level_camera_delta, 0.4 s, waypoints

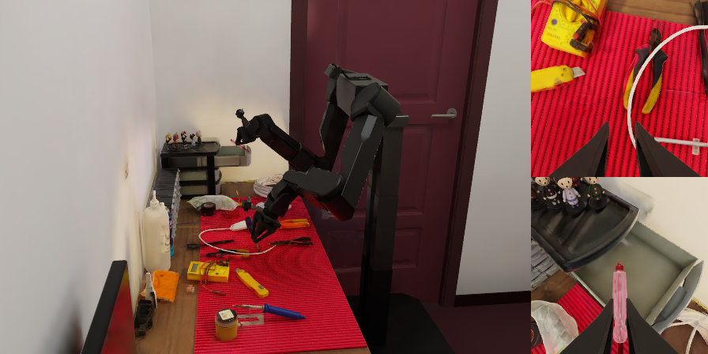R -113 618 2119, -58 65 49, 65 2 76, 12. L -33 778 1548, -51 84 -15, -29 -1 96, 25. Camera 862, 0 34 94, 100 0 0

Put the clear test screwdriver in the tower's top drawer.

R466531567494532493488 L502531507498500499501
